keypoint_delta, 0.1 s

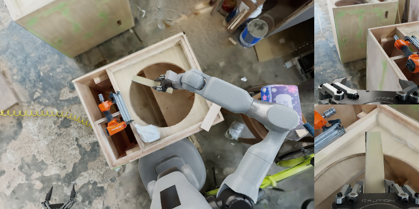R -18 994 162, -59 80 8, 27 10 96, 39. L -447 852 -348, -7 58 81, 100 0 8, 101. Camera 1807, 0 100 5, 100 0 0

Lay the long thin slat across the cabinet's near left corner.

R471498450510502532488495459
